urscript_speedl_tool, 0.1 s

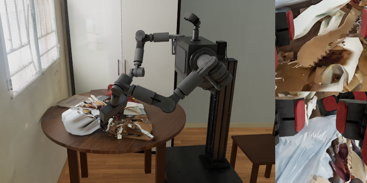R -170 802 1755, -28 40 -87, -6 -91 -40, 54. L -178 829 1668, -15 74 65, 78 -32 54, 106. Camera 880, 0 34 94, 100 0 0

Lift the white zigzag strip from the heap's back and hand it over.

speedl(in_tool([0.003, 0.007, 0.007, 0.00, 0.00, 0.00]), a=5) # right
rq_move(126) # right
speedl(in_tool([0.000, 0.000, 0.000, 0.00, 0.00, 0.00]), a=5) # left
rq_move(0) # left
